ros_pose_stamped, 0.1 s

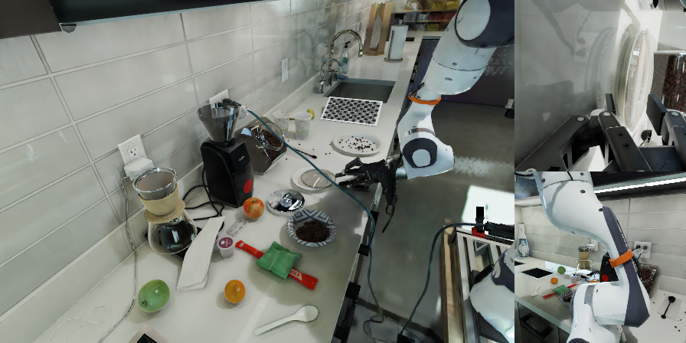R 448 -321 31, 90 12 -42, 41 6 91, 36. Camera 303 534 626, 42 -72 -55, -88 -47 -6
pose: {position: {x: 0.4480, y: -0.3206, z: 0.0306}, orientation: {x: 0.555, y: 0.633, z: 0.406, w: 0.357}}
gripper: {position: 0.0362}

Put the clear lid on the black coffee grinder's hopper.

pose: {position: {x: 0.4601, y: -0.3175, z: 0.0352}, orientation: {x: 0.548, y: 0.629, z: 0.416, w: 0.362}}
gripper: {position: 0.0359}
